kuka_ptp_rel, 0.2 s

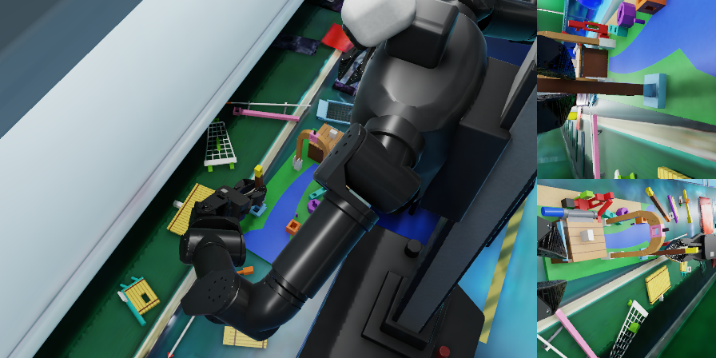R joints 50 -43 -35 -114 -21 -6 74, 234 -318 190, 25 78 -57, 95 -31 0, 22. L joints -35 61 -72 -100 -149 9 44, 301 71 119, -10 -86 -50, 99 -12 0, 14. Camera -68 731 1265, 26 -50 -83, -89 -46 0

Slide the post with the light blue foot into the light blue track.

R: GRIP(22.0)
L: PTP_REL {A1 0.02, A2 0.19, A3 0.06, A4 0.37, A5 0.11, A6 0.46, A7 0.34}
L: GRIP(0.0)
